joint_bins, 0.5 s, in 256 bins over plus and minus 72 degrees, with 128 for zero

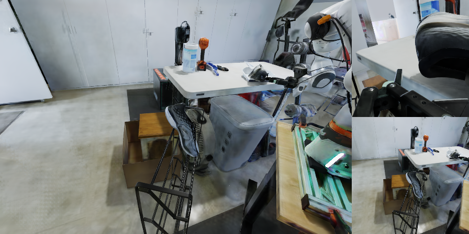R joints -54 51 -39 -112 101 62 35, 284 -501 51, 98 20 0, 20 -97 -15, 88. Camera 339 676 370, 40 -73 -55, -86 -50 4

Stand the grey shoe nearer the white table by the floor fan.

128 128 128 128 128 128 129 255
